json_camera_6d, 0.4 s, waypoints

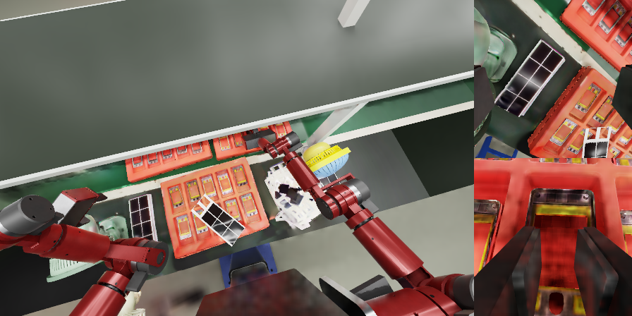R 82 -128 958, -19 -38 91, 96 -27 9, 21. L -460 160 584, -8 5 100, 57 -82 9, 78. Camera 904, 0 -31 -95
{"right": {"position": [0.082, -0.128, 0.958], "rotation": [-0.212, -0.886, -0.412, 0.959, -0.270, 0.086], "gripper": 0.021}, "left": {"position": [-0.460, 0.160, 0.584], "rotation": [-0.819, -0.572, -0.038, 0.568, -0.818, 0.091], "gripper": 0.078}}

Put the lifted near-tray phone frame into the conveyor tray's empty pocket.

{"right": {"position": [0.082, -0.125, 0.968], "rotation": [-0.213, -0.886, -0.412, 0.959, -0.270, 0.086], "gripper": 0.027}, "left": {"position": [-0.460, 0.160, 0.584], "rotation": [-0.819, -0.572, -0.038, 0.568, -0.818, 0.091], "gripper": 0.078}}
